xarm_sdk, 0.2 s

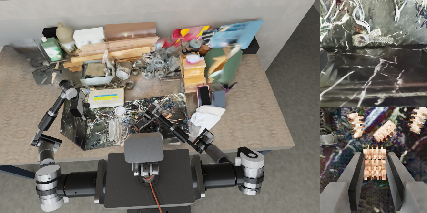R 448 67 14, 23 19 -95, 61 -79 0, 17. L 475 425 199, -2 1 -100, -100 -4 2, 82. Camera -119 -48 1272, 49 -1 -87, -6 -100 -2
right.set_servo_cartesian([447.9, 67.4, 14.4, -179.7, -17.4, 37.6])
right.set_gripper_position(179)
left.set_servo_cartesian([474.8, 424.6, 199.2, 178.8, 0.6, -87.8])
left.set_gripper_position(850)

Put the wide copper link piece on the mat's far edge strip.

right.set_servo_cartesian([448.2, 66.3, 22.6, -180.1, -17.2, 37.8])
right.set_gripper_position(0)
left.set_servo_cartesian([474.8, 424.3, 199.2, 178.8, 0.6, -87.8])
